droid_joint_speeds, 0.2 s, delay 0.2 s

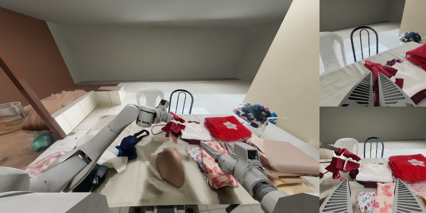R joints -144 5 8 -167 5 -24 7, 211 -259 214, 93 0 -37, -1 -100 -2, 119. L joints 43 28 35 -126 -77 61 50, 453 -50 228, 74 -41 -53, -49 -87 -1, 11. Base. Camera -119 27 634, 87 1 -50, 0 -100 0

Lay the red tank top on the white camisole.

[0.00, 0.00, 0.00, 0.00, 0.00, 0.00, 0.00, 0.01, -0.16, -0.29, 0.27, 0.27, 0.20, -0.09, -0.04, 1.00, 0.000, 0.000, 0.00]
